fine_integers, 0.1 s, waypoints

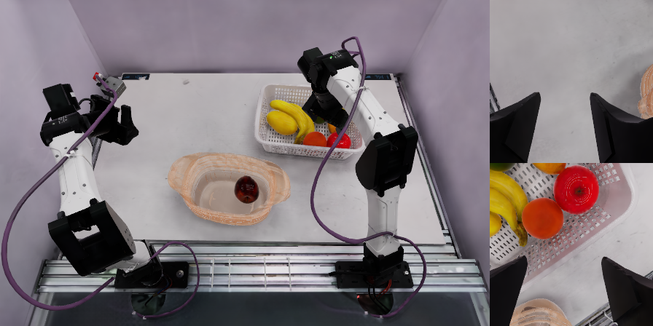R 391 -198 185, 26 -38 -89, -68 -72 11, 83. L 340 369 240, 74 -34 -59, -41 -91 0, 59. Camera -204 30 933, 52 2 -85, 0 -100 -2
39132,-19804,18496,26271,-10015,5636,8253,34031,36917,23997,25787,-5567,13124,5850

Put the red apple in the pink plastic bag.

41205,-21999,15609,26042,-10980,4500,8399,34103,36931,24093,25773,-5547,13053,5888
